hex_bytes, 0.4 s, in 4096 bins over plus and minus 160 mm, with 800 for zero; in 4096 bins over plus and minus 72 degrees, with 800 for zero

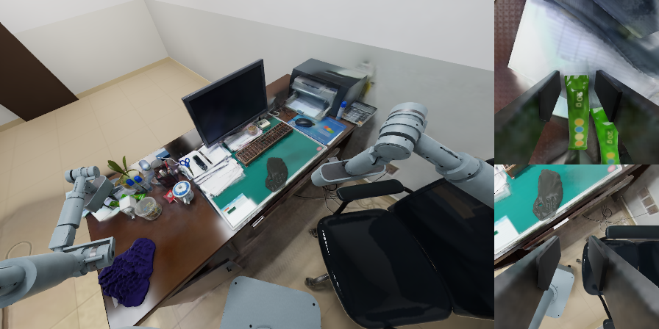R 214 535 297, -4 94 33, 99 0 12, 36. L -836 776 370, -26 96 5, 13 -1 99, 46. Base. Head 14 54. Camera 777, -9 80 59, 99 12 0

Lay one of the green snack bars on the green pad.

80080080080080080097780A7F87FD805806801D47800800800800800
